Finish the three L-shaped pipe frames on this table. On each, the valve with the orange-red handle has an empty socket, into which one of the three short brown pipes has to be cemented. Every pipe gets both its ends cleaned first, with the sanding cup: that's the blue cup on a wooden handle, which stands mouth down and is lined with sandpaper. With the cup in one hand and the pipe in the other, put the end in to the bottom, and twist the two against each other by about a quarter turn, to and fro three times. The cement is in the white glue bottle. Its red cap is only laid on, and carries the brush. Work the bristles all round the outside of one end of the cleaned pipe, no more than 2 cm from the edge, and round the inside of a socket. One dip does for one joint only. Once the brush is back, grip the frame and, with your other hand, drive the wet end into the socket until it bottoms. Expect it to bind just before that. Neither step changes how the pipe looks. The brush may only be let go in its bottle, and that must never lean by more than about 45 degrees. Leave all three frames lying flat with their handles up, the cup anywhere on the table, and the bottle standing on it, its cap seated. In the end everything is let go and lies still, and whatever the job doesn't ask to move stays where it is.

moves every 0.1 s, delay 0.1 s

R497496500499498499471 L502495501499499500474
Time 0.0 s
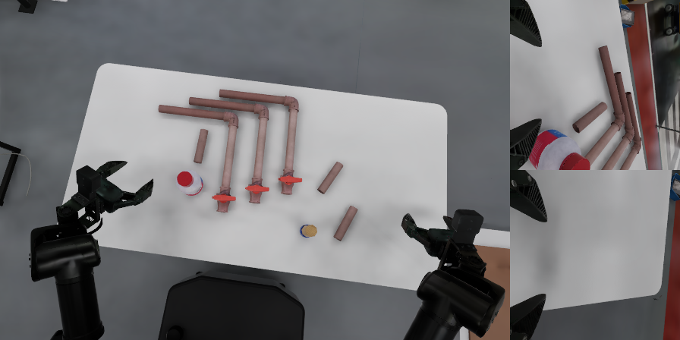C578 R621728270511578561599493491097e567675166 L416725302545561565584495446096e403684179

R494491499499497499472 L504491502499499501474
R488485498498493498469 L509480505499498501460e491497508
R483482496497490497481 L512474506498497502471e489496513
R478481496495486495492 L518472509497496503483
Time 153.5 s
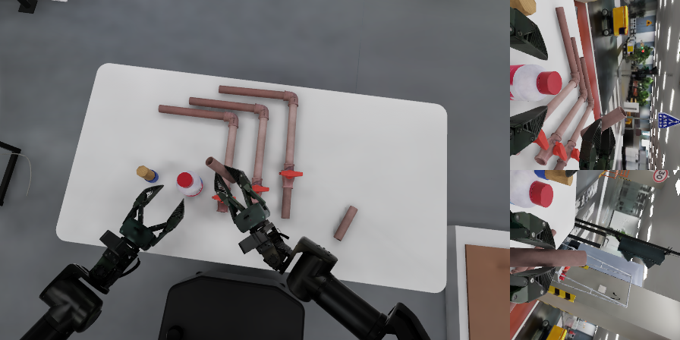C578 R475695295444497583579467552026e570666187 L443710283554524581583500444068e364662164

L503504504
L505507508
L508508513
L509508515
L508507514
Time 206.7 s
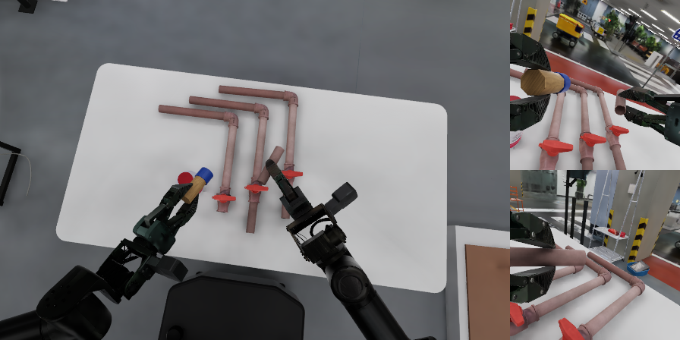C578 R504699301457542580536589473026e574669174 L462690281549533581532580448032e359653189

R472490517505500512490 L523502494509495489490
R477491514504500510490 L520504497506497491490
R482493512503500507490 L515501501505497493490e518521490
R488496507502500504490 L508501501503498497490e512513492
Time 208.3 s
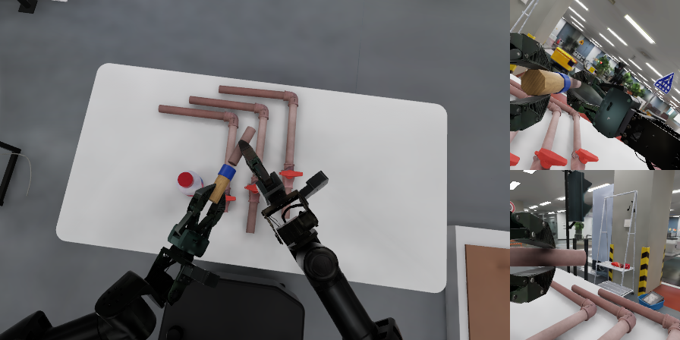C578 R488693311450522584514598483026e560675180 L475690282545509589552579466032e373670183

L501498501
L501498501
hold
hold
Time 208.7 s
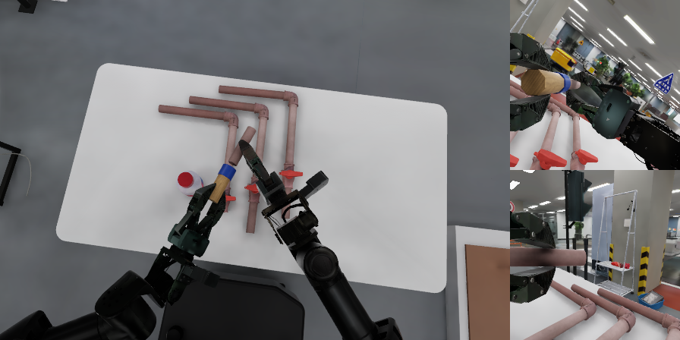C578 R488693311450522584514598483026e560675180 L475690283546508589552579466032e373670183

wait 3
L500501503
L501502505500502500490
L502502507
L501502510
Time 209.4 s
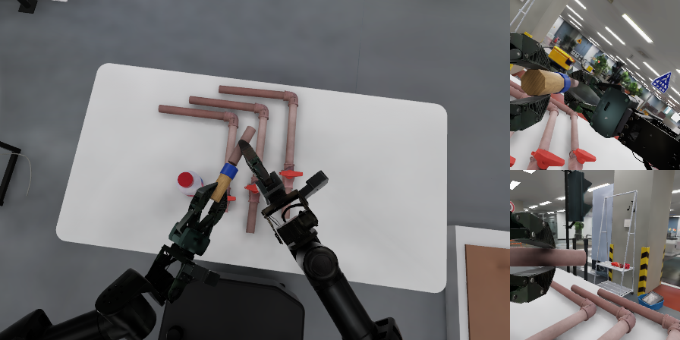C578 R488693311450522584514598483026e560675180 L476690284547508588551579465032e374670184

L503501510
L503501510
L504501509
L503501508
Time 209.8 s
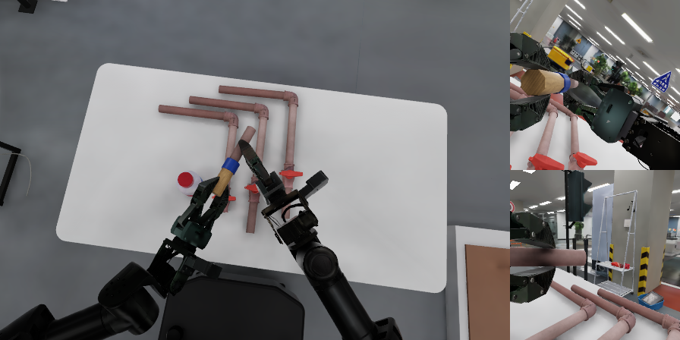C578 R488693311450522584514598483026e560675180 L477691287547508588551579465032e375671186

L502501505
L503501504
L504501505
L504501506
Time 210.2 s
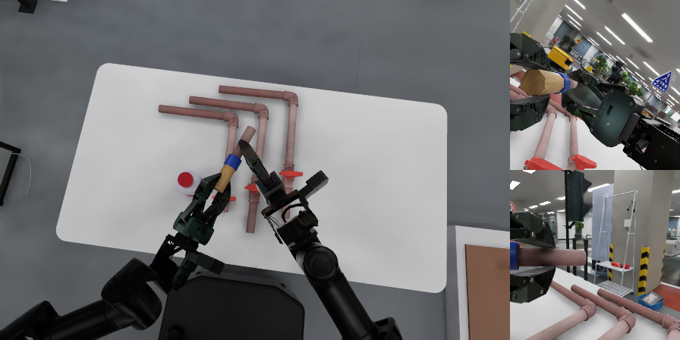C578 R488693312450522584514598483026e560675180 L479691289547508588551579465032e377671188

L504501506
L503501503493499487490
R498500498 L501500501486497474490
R496500497 L498500501479495461490
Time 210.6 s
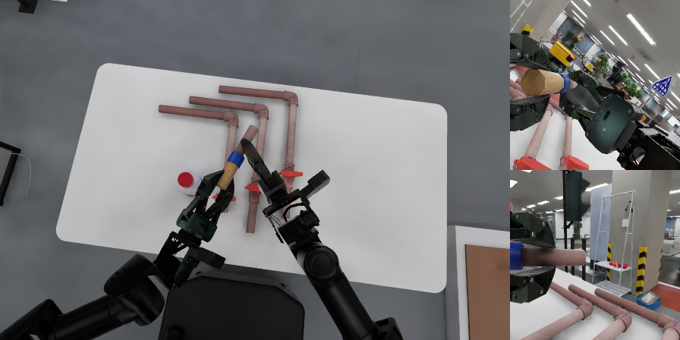C578 R489693312451522584514598483026e560675180 L480691291547508588560569461032e379673186

R495500497 L498501500475495453490
R495500497 L497501501473494451490e528518459
R495501497 L497501501473494451490e535518459
R495501497 L496501501473494450490
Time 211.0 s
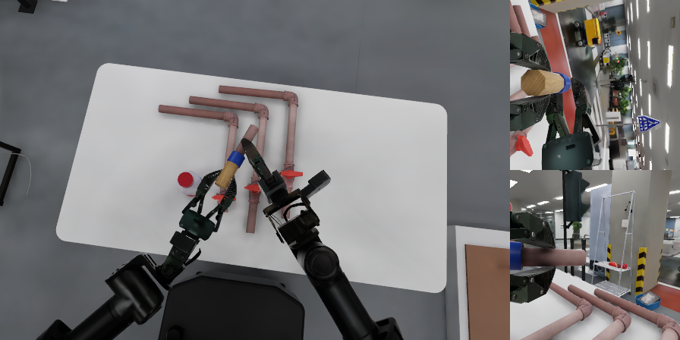C578 R489692312451522584514598483026e560675180 L481691291547509588588491453032e389680173

R495501497 L495502501474494450490
R495501497 L496502501478495459490
R495501497 L496502501482496467490
R495501497 L496502501497499496490
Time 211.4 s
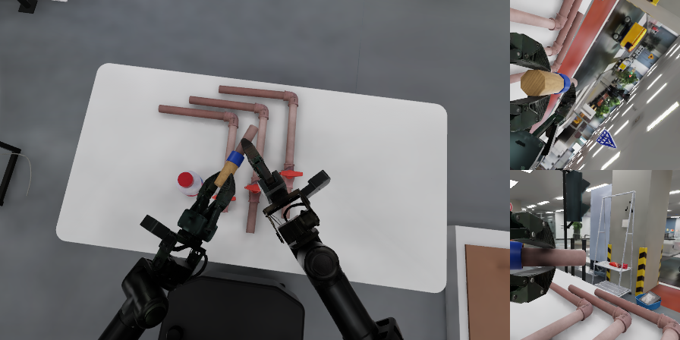C578 R489692312451522584514598483026e560675180 L481690291548508588568434469032e399683164

R495501497 L496502501511501521490e480496514
R496500498 L498501501520503538490e469493524
R497500498 L500500501525504547490
R498500498 L500500501526505549490
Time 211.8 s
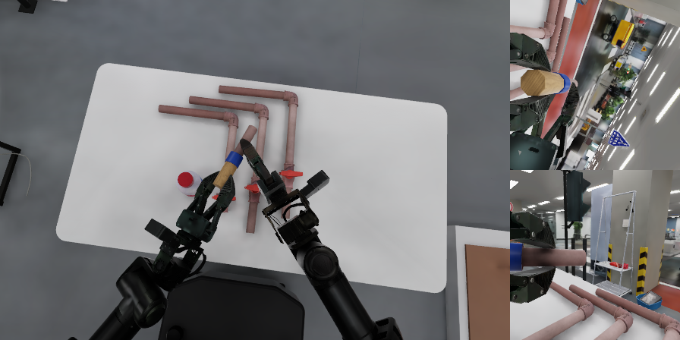C578 R489693312451522584514598483026e560675180 L480691291547508588584466459032e393681168

R497500498 L500500501526505549490
R497500498 L500499501526505549490
R497500498 L501499501526505549490e482488528
R497499498 L501499501522505541490e489490523
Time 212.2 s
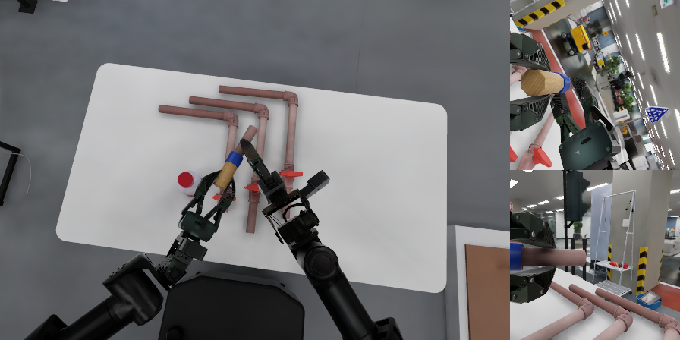C578 R489693312451522584515597483026e560675180 L480691291547508588577545455032e383676180

R497499498 L501500500517504533490
R497499498 L500500500503501505490
R497499498 L500499500489498480490
R496500498 L498500501479496462490
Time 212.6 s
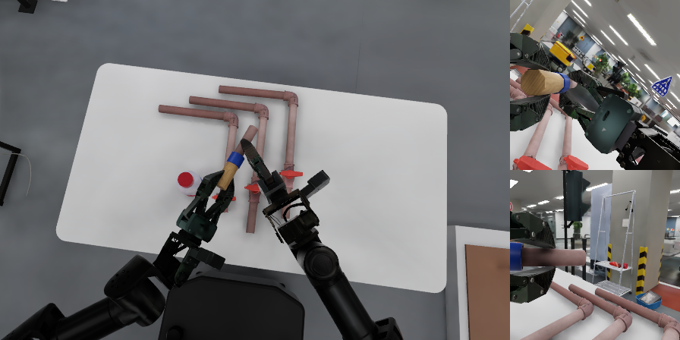C578 R489693312451522584515597483026e560675180 L480691291548508588561569460032e381674184

R496500498 L498500501475495453490
R496500497 L497501501473494450490e531517460
R496500497 L497502501473494451490e537516460
R495500497 L496502501473494451490
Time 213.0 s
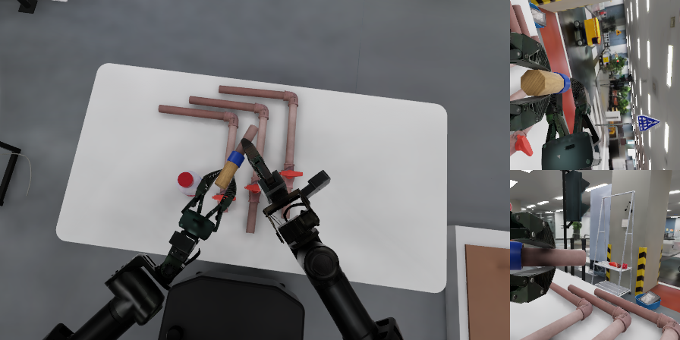C578 R489693312451522584514598483026e560675180 L481691291548508587588501452032e389680172

R495501497 L496502501473494451490
R495501497 L496502501477495459490
R495500497 L496502501482495467490
R495500497 L496502501497498495490e493499504
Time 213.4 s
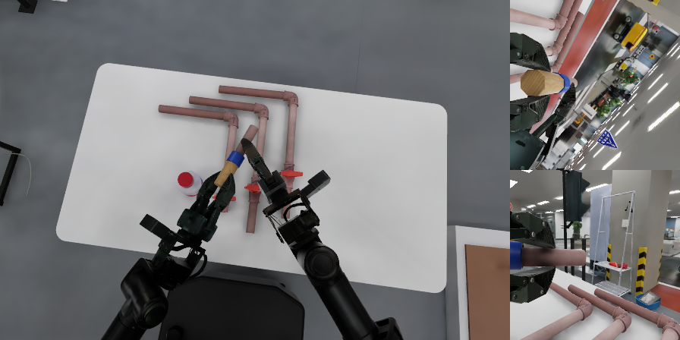C578 R489693312451522584514598483026e560675180 L481690291548509587568434469032e401683162

R495501497 L497502501511501520490e474496517
R497500498 L499501501521504539490
R497501498 L500501501525505547490
R497500498 L500500501526505550490
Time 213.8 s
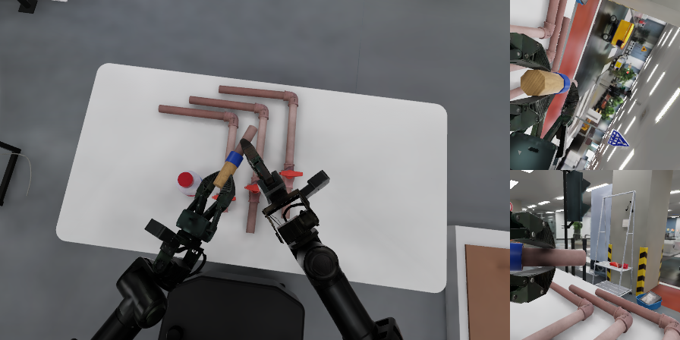C578 R489693312451522584514598483026e560675180 L480691291547508588587476456032e393681169

R497500498 L500499501526505549490
R497500498 L500499501526505549490e478488527
R497500498 L500499501526505549490e483488527
R497499498 L501500500522504541490
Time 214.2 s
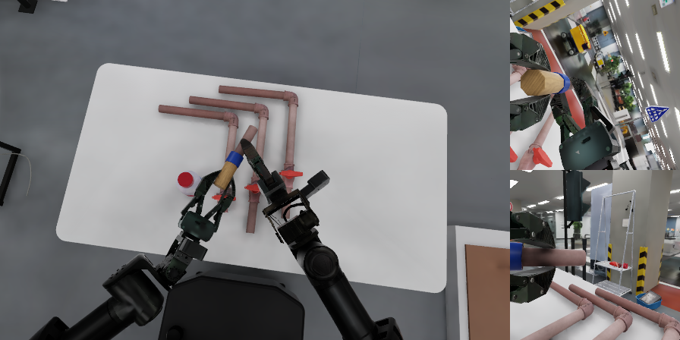C578 R489693312451522584514597483026e560675180 L480691291547509588577545455032e383677179

R497499498 L501500500518504533490
R497499498 L501500500509503518490
R497499498 L501500500502501505490
R497499498
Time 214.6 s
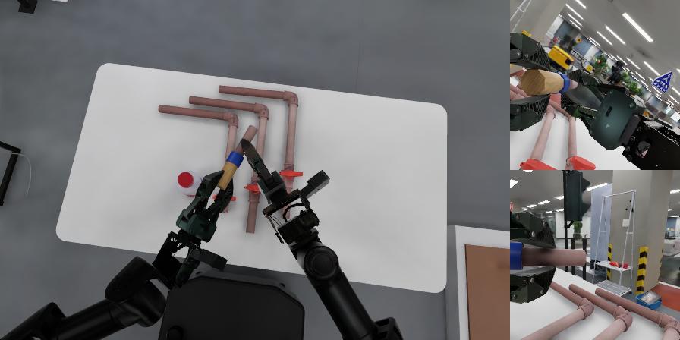C578 R489693312451522584514597483026e560675180 L480691291547508588551578465032e380674186

R497499498
R497499498
R497499498
R497499498
R497499498
R497499498 L500500501493499487490
R497499498 L500500501486497474490
R496499498 L497501501479495462490
